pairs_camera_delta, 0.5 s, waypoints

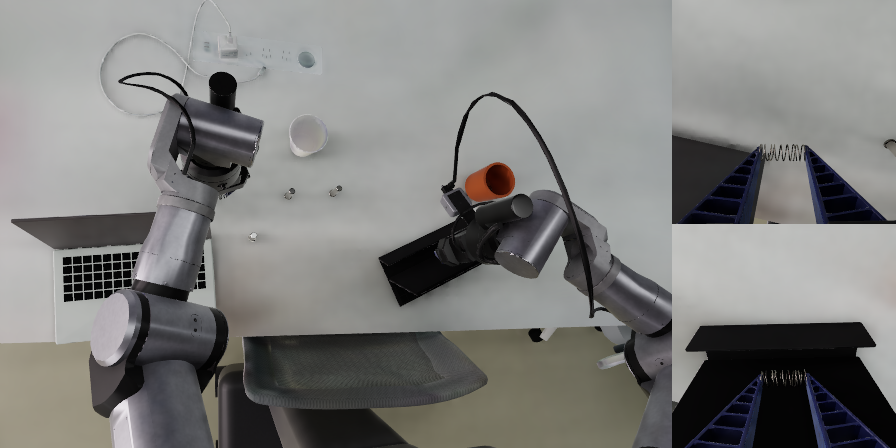R 230 49 912, -26 8 96, 88 -39 27, 44. L -231 -53 830, -26 20 94, 89 -34 32, 44. Camera 912, 25 -11 -96

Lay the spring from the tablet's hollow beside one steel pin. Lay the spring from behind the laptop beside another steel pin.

R: position x=-112 y=-44 z=-15 rotation rx=+5.3 ry=-2.6 rz=+1.1 grip=-3 | L: position x=+55 y=+12 z=+23 rotation rx=+2.0 ry=+2.6 rz=+5.8 grip=-3
